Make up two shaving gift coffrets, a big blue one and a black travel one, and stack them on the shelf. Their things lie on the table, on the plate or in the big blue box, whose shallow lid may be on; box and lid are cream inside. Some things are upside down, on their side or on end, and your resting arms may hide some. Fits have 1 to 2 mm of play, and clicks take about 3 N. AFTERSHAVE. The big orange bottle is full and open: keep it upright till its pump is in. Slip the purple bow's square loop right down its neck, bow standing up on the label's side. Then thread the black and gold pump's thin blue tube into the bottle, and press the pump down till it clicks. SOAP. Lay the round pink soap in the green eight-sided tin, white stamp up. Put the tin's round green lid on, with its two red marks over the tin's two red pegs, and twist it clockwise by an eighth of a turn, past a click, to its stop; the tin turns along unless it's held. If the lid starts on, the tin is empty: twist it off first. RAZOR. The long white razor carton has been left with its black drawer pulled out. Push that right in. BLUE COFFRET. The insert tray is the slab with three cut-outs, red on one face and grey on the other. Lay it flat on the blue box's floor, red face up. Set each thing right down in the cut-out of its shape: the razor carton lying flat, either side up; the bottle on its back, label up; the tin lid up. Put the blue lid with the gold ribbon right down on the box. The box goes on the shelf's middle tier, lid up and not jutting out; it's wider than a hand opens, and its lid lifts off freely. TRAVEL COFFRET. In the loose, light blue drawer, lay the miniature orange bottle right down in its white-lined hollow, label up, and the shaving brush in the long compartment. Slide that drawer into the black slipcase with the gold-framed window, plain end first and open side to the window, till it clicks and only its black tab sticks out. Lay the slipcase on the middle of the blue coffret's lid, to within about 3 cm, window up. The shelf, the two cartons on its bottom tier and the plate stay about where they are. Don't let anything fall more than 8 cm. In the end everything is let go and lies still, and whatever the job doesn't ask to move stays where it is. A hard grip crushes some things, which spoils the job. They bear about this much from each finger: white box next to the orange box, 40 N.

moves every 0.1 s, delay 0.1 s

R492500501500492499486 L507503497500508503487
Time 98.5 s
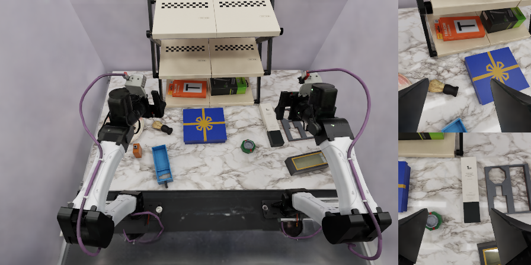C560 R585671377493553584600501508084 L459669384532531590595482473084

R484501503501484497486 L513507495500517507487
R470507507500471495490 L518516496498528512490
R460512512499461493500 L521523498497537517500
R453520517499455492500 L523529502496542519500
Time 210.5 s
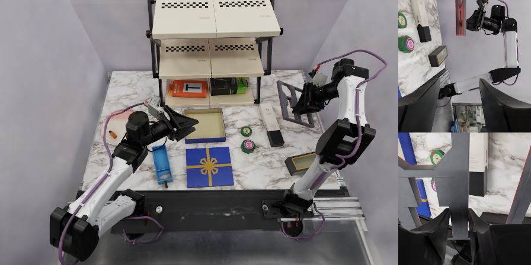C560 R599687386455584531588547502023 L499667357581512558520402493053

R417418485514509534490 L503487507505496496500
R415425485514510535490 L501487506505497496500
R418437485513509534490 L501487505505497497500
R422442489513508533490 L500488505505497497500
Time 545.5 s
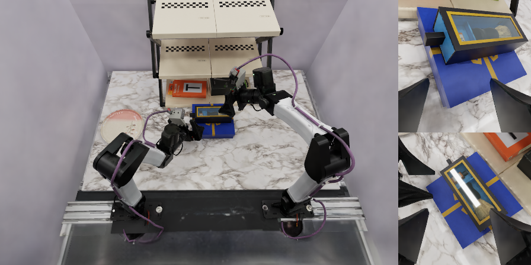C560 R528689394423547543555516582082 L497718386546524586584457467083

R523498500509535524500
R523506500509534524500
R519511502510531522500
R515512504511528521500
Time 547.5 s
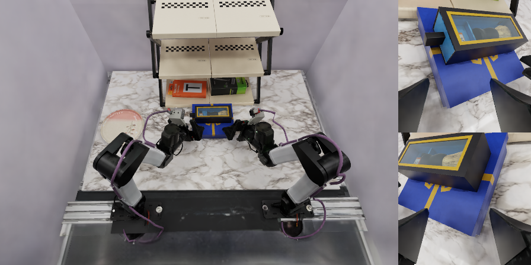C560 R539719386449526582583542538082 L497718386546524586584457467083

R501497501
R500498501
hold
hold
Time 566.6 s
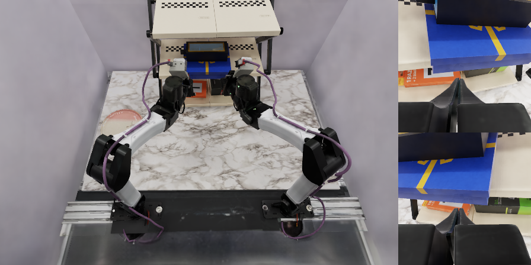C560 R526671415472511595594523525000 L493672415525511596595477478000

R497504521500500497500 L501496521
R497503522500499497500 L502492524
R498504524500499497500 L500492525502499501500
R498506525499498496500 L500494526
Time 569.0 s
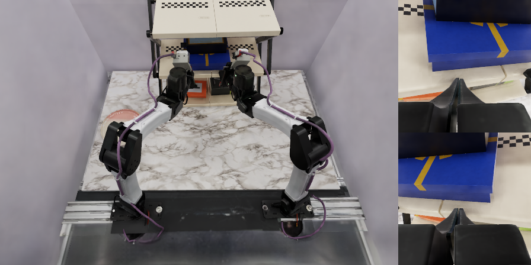C560 R525673428471511595594522526000 L494674427522511597596478481000

R501498496 L500493497
R500498496 L500494497
R500497497 L500495497
R499498498 L500498498
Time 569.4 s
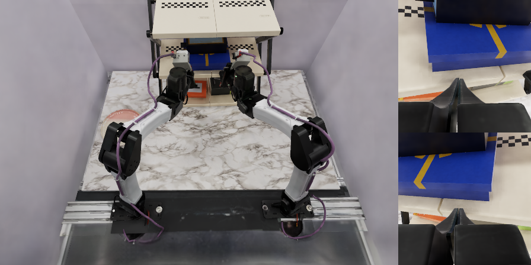C560 R525673427471511595594520526000 L494672426521510597596478481000

hold
R500502501 L500504500
R500502501 L500504501
R500502501 L500505501
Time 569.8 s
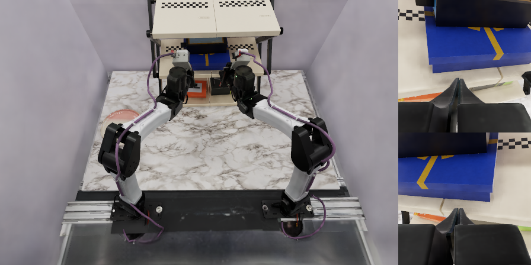C560 R525672427471511595594519527000 L494671426521510597596479481000

R500502501 L500504501
R500502501 L500504500
R500502501 L500504500
R500502501 L500504501
R500502500 L500504501
R500502500 L500503501
R500502500 L500503501
R500502500 L500502501
R500502500 L500502501
L500502501
L500502501
R500502500
R503500497500500500540 L498500497500500500540
R505499493500500501540 L495499492500499499540
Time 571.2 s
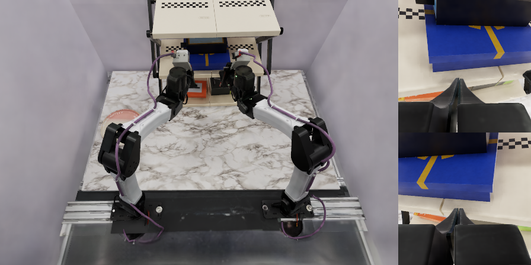C560 R525672427471511595594519526003 L494671426521510597596479481004

R510498481500500501540 L491499481500499500540
R514492471502500501523 L487495470501499499522
R516485464503500502518 L485490462502499499518
R514480464504500503510 L487483460503499498510
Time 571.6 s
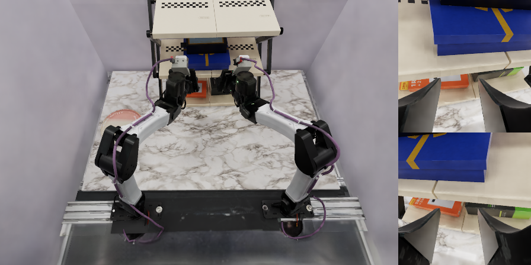C560 R528677421471515595595518526054 L491677421521515597596480482055

R510482470504500503500 L491480466504499497500
R507489475503500502500 L493483473504499497500
R504494485 L494489483503499498500
R502497491 L496494489
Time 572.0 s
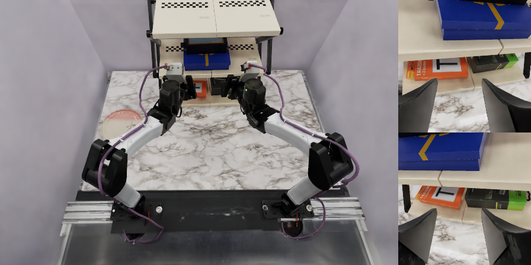C560 R532673412471512595594519527059 L489673411521512597596480481060

R501496496 L498493494
R500495497 L499491495
R500494498 L500489496503499498500
R499492498 L500488496503500498500
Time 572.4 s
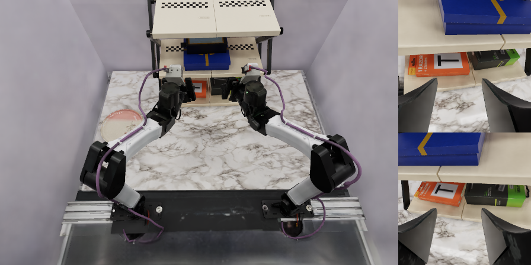C560 R533674410471513595595519527059 L488674409521513597596480482060

R499493498 L500488496503500498500
R499493498 L499488497503500498500
R500493499 L500489497502500498500
R500495500 L500492498
R500498500 L501497500
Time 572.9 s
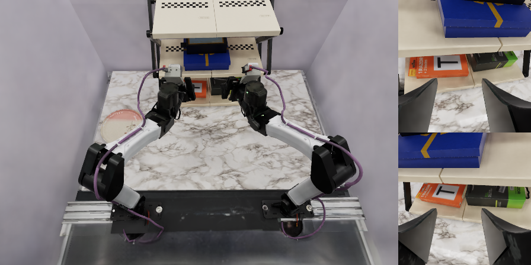C560 R532673410471511595594519527059 L488672408521511597596479481060

hold
hold
hold
hold
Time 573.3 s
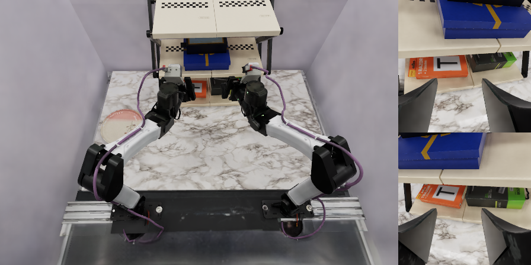C560 R533672410471511595594519527059 L488671408521511597596479481060

hold
hold
hold
hold
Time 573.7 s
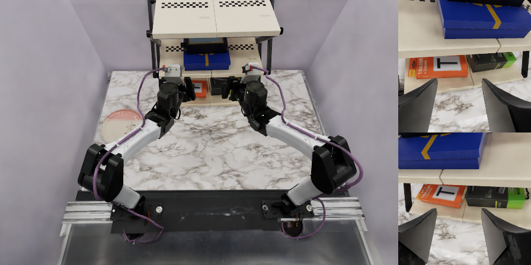C560 R533672410471511595594519527059 L488671408521511597596479481060

hold
hold
hold
hold
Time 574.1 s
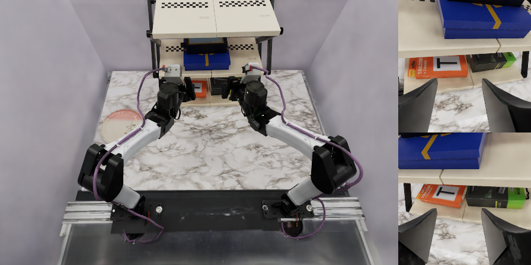C560 R532672410471511595594519527059 L488671408521511597596479481060

done
